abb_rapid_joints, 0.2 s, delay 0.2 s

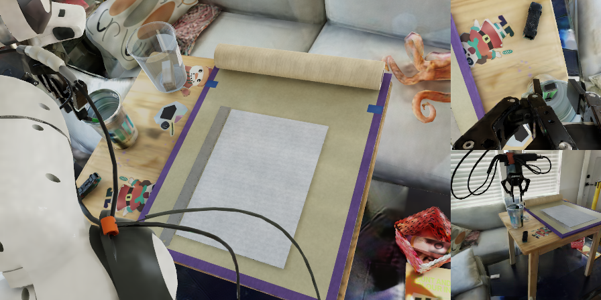R joints 15 28 14 -63 1 85 57, 590 308 172, -14 10 -99, 48 88 2, 34. Camera 151 -179 724, 51 26 -82, 13 -97 -22
MoveAbsJ [14.8,27.6,14.5,-63.0,1.0,85.0,57.1], vmax, fine, tool0;
g_MoveTo 34.2;

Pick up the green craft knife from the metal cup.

MoveAbsJ [15.7,28.9,14.1,-60.9,-0.9,84.5,59.5], vmax, fine, tool0;
